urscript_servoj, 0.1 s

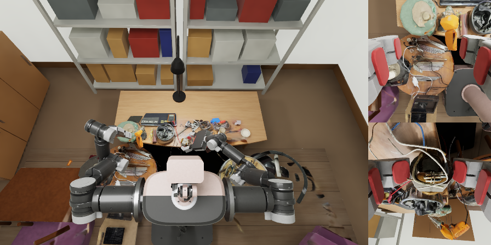R joints -69 106 -132 53 21 -46 -34, 483 -21 45, 23 53 -81, -93 38 -2, 49. L joints -125 -97 112 -127 -2 146 -24, 422 406 311, 30 -1 -96, -4 -100 0, 106. Camera -88 9 1494, 46 -1 -89, 0 -100 1
servoj([-1.2048, 1.8460, -2.3123, 0.9213, 0.3690, -0.8112, -0.5978]) # right
rq_move(136) # right
servoj([-2.1844, -1.6908, 1.9484, -2.2129, -0.0431, 2.5443, -0.4261]) # left
rq_move(0) # left

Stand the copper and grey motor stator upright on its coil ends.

servoj([-1.2271, 1.8303, -2.3218, 1.0214, 0.3363, -0.8754, -0.5577]) # right
rq_move(154) # right
rq_move(1) # left
